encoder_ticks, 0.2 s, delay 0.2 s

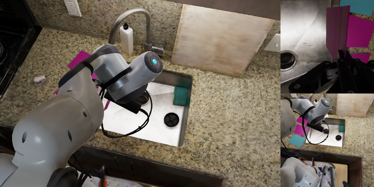R joints -31 -18 17 -147 42 122 -29, 427 -1 174, 12 46 -88, 16 87 47, 2. Camera -3 -165 1023, 46 5 -89, 12 -99 0
1690,1842,2244,373,2528,3438,1718,2

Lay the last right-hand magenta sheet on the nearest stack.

1734,1778,2215,287,2687,3388,1659,0
